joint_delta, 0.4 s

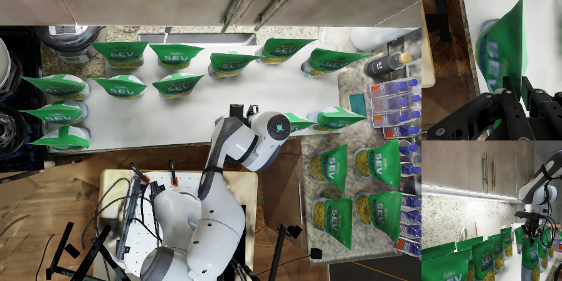R joints -28 -35 -7 -152 -1 123 60, 318 -213 279, 10 -1 -99, 99 -5 10, 15. Camera 225 128 1520, 3 -17 -99, 0 -99 17

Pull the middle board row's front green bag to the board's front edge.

R508478490478504511477485
